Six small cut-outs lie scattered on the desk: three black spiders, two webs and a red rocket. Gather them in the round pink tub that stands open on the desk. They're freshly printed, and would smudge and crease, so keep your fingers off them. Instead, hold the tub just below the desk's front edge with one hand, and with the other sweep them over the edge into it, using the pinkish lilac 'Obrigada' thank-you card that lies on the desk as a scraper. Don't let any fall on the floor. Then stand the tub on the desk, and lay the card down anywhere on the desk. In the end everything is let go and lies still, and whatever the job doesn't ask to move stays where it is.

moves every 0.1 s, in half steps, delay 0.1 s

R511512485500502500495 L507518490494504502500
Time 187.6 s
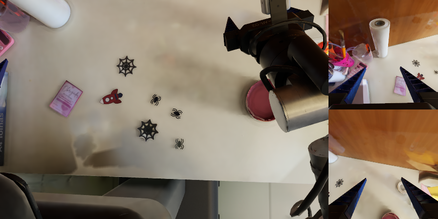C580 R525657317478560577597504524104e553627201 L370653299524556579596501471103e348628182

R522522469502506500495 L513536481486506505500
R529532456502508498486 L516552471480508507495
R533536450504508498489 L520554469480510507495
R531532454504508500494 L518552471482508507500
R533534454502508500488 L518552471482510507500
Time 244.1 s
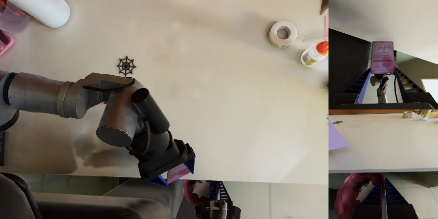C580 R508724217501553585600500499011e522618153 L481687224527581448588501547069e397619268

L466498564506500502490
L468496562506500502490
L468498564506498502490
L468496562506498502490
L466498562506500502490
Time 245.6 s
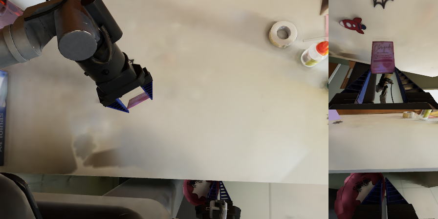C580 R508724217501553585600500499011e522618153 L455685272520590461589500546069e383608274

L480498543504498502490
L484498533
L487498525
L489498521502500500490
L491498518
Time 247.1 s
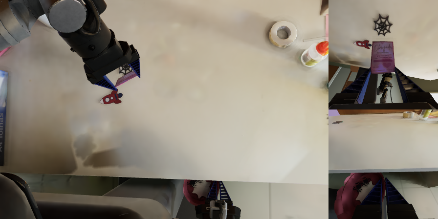C580 R508724217501553585600500499011e522618153 L448685284519592465588500547069e384605275

hold
L493504516
L486508529502498500490
L477514547504496502490
L471516558506498502490
L480512543
L480516541506498502490
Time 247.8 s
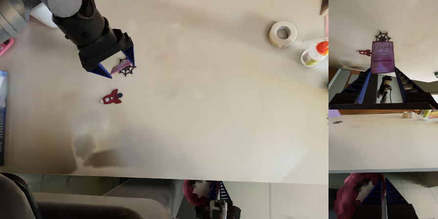C580 R508724217501553585600500499011e522618153 L442688295518593468588499548069e387605275

L475524551508500504490
L480518537506498504490
L487518521506498504490
L487524523510500505490
L493520510504500502490
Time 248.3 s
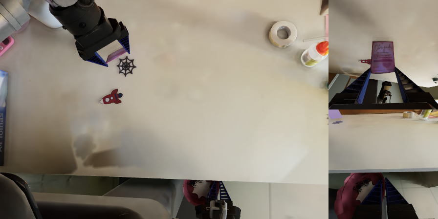C580 R508724217501553585600500499011e522618153 L439692303516595473588498548069e390605275

L502514492496500500490
L507506480492500498490
L509500476490498495490
L514496471488498493490
L516494465486498493490
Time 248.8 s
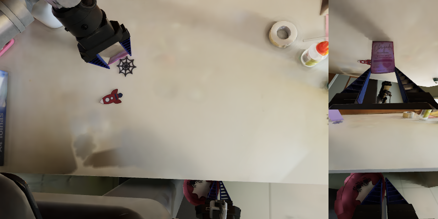C580 R508724217501553585600500499011e522618153 L440694300519593469588499548069e392607274

L523494453484498493490
L529494446482498491490
L529496442479498489490
L529496442477498489490
L531498440484496491490
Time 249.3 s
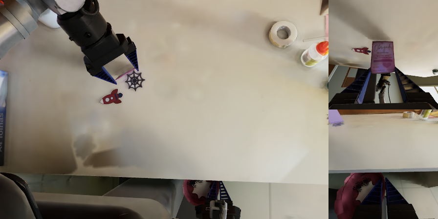C580 R508724217501553585600500499011e522618153 L447692286527584453587500550069e390610273

L534500438492496496490
L523500455494500496490e481524487
L523500455e485524487
L531500444500496500490
L527500449
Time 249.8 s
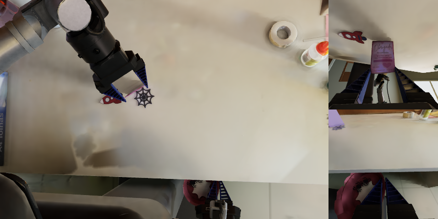C580 R508724217501553585600500499011e522618153 L453691276530582451585500553069e386615270

L523502449
L529502444500498500490
L525502451
L523502451
L531502442500498500490
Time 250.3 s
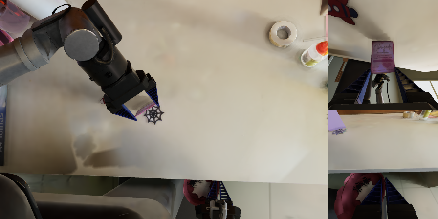C580 R508724217501553585600500499011e522618153 L460691264531582452584500554069e383618268

L525500449
L527500449
L533502444498498500490
L527500449e507522486
L525502453e507522484
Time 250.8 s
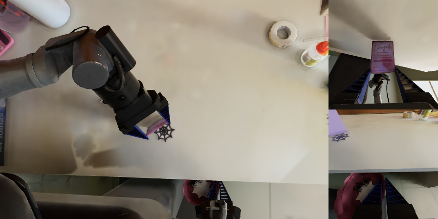C580 R508724217501553585600500499011e522618153 L468691251532582452583500556069e384621267

L533500444500498500490
L527498449
L520500457500500498490
L522502461
L520500459
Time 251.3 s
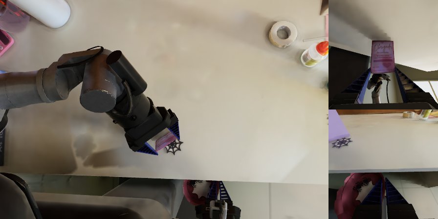C580 R508724217501553585600500499011e522618153 L475691241533582454582500557069e387624264

L518500471498498500490
L511500479
L509500480
L509500482
L507500482
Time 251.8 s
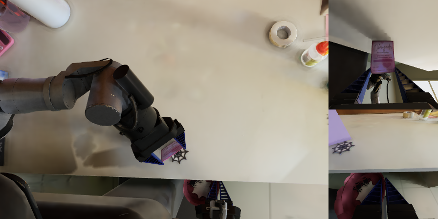C580 R508724217501553585600500499011e522618153 L478691235533582453581500558069e389626263

L505502486
L507502486
L507500486
L505500486
L505500488
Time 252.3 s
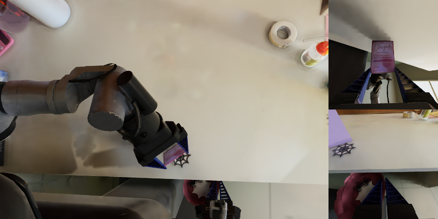C580 R508724217501553585600500499011e522618153 L480691232533582453581500558069e390626263

L503500490
L502500494
L500502496
L500502496
L500502496
L500502496
hold
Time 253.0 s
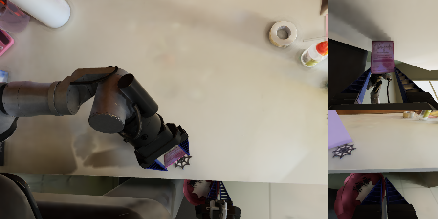C580 R508724217501553585600500499011e522618153 L480691231533582453581500558069e391627262

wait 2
L515500479500498500490
L528500458
L531498446500498498490
L531498450
L529498454498500498490
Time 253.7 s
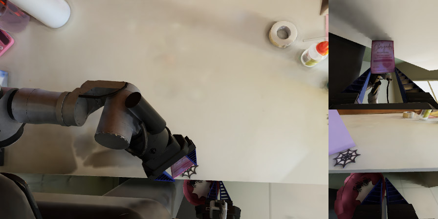C580 R508724217501553585600500499011e522618153 L487692222535582454580500560069e395629260

L526498461
L522500465496500498490
L522500465
L502486492
L485468515498498500490
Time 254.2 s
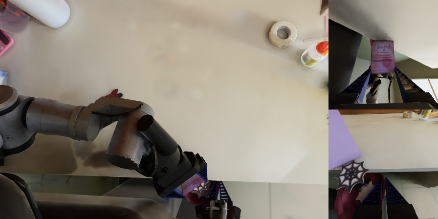C580 R508724217501553585600500499011e522618153 L492691214536580452580500560069e399631258

L468474540500494500490
L455488548502494500490e447478523
L453494549502494500490e445478521
L455494550
L453494551500494498490
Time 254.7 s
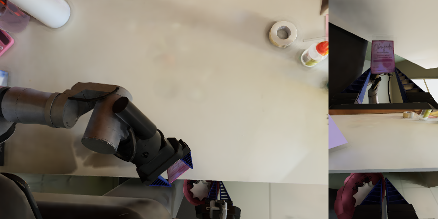C580 R508724217501553585600500499011e522618153 L481687225538580454577500564069e387627262

L453494553502492500490
L451494549500494500490
L451492549500494500490
L451496551502492502490
L453494549502494500490
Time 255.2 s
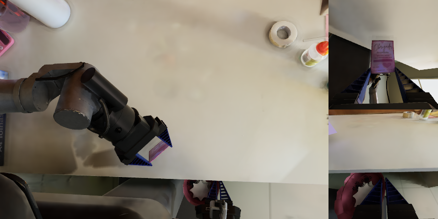C580 R508724217501553585600500499011e522618153 L468686239540581457573500569069e373622263

L451494551500494500490e455492487
L451496551500494500490e459492486
L451496553500492500490
L451496553502492500490
L451498553502492502490
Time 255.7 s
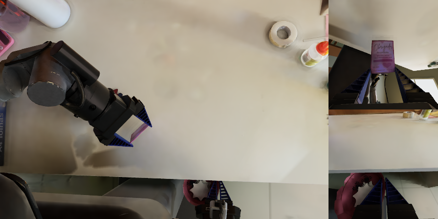C580 R508724217501553585600500499011e522618153 L455685252543581460569499572069e363619261

L453496549500494502490
L459496544500494500490
L468498536
L474498529500496500490
L479498525
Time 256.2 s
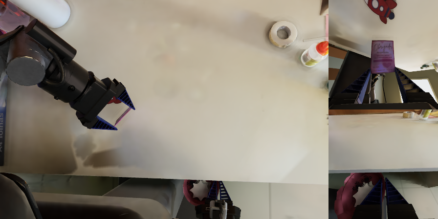C580 R508724217501553585600500499011e522618153 L446684261544581462566499575069e357616260

L483498519500496502490
L485498515
L487498513
L489498513
L493498512
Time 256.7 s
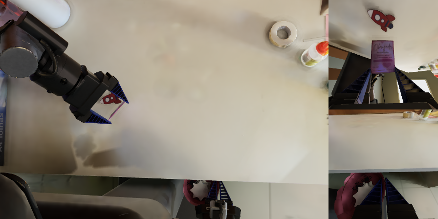C580 R508724217501553585600500499011e522618153 L442684264544582462565500576069e355614259

L493498512
L493496512502498500490
L491496512
L496496508
L498498504
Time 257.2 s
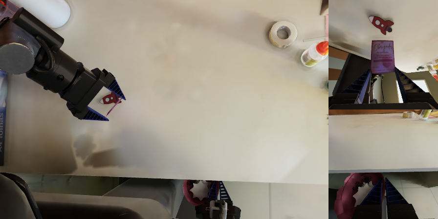C580 R508724217501553585600500499011e522618153 L440684266544582463564500576069e355614259

Le500508494
hold
hold
hold
hold
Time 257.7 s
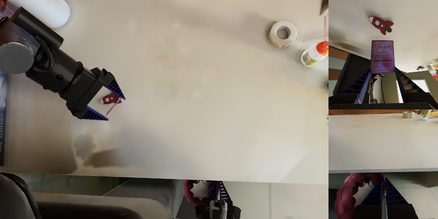C580 R508724217501553585600500499011e522618153 L440684267544582463564500576069e355615259

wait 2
L487502511498500498490
L475506523496502496490
L460512538496504496490
L451514545496506496490
L468508532
L470510534496500498490
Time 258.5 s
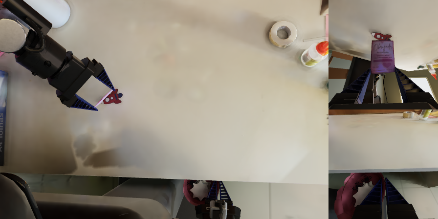C580 R508724217501553585600500499011e522618153 L431687275545579459567500574069e356615259

L462516540496504494490
L470514532
L483510521
L485512519
L493514510
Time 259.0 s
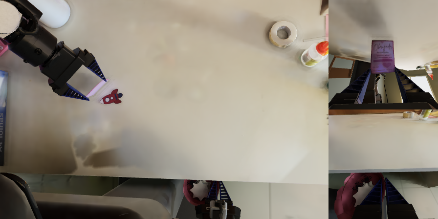C580 R508724217501553585600500499011e522618153 L424690281546578457569499573069e359615261

L508510496
L517506483
L521502475
L526500467
L530500464
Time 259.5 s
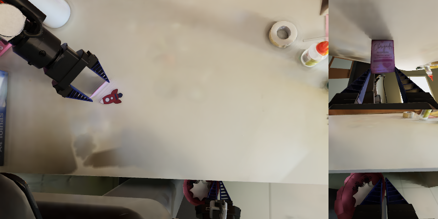C580 R508724217501553585600500499011e522618153 L428691278547578458568499573069e359617260

L541500454
L547500449
L549500445
L551500443e505524484
L534500460e505520486
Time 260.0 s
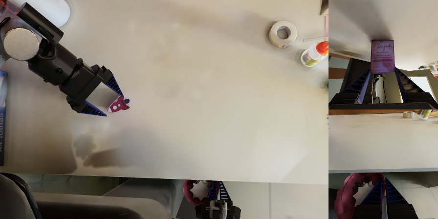C580 R508724217501553585600500499011e522618153 L438691268546578458568500574069e358619258

L536498460498500498490
L547498457
L536498460
L534498462
L545500454
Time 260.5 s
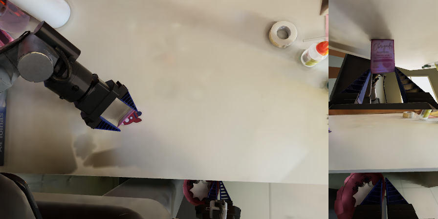C580 R508724217501553585600500499011e522618153 L448692258547578458567500574069e360623256

L536498458
L534498460500500498490
L545500454
L536496458
L534498462
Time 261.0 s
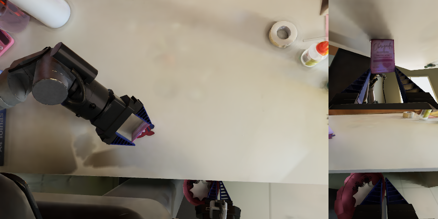C580 R508724217501553585600500499011e522618153 L458691249547577458567500575069e364626255

L545500454
L536496458
L534498462e523522487
L543500456500498500490e529526486
L536494460
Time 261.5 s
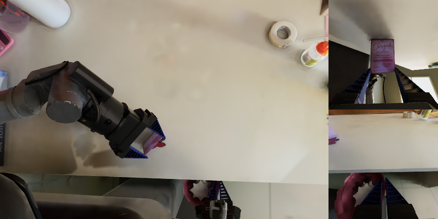C580 R508724217501553585600500499011e522618153 L467692240547578459566500575069e369630254

L528498470
L528500471
L528498470
L521498475
L515498483
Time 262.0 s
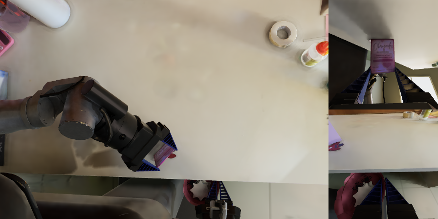C580 R508724217501553585600500499011e522618153 L475691232548578459566500575069e375634253

L511498485
L511498487
L511498485
L511498489
L509498488
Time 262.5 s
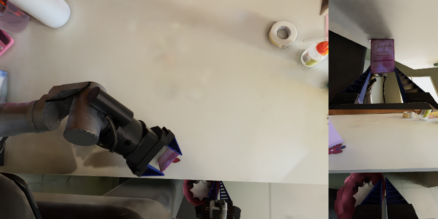C580 R508724217501553585600500499011e522618153 L477691229548578459566500575069e377635252

L509500490
L509500488
L507498490
L504498494
L502498496
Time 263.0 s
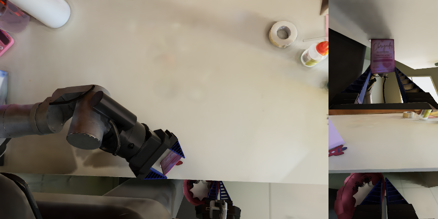C580 R508724217501553585600500499011e522618153 L479691228548577458566500575069e379636252

hold
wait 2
R508500500 L519500479500498500490
R514500499 L538502462502496498490
R512500501 L543498454
R506500502 L538498460
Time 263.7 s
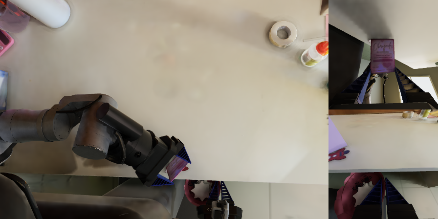C580 R509724217501553584600500499011e523618153 L485691222549578460565498576069e383638250

L534500468
L528502471498498502490
L525502475
L525502475
L525502475
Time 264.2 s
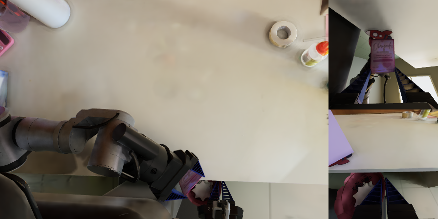C580 R510724217501553585600500499011e523618153 L492691215549577460564499577069e390640248

L526502473
L504486492
L483468513e484482527
L472466532e470476534
L470476536
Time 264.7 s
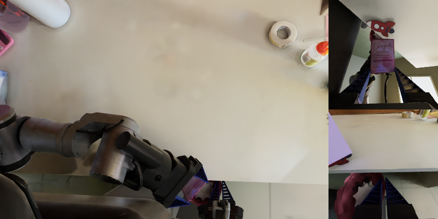C580 R510724217501553585600500499011e523618153 L493687214549577460564500577069e392639249

L470484532
L477484525
L483488519
L487490515
L489492513
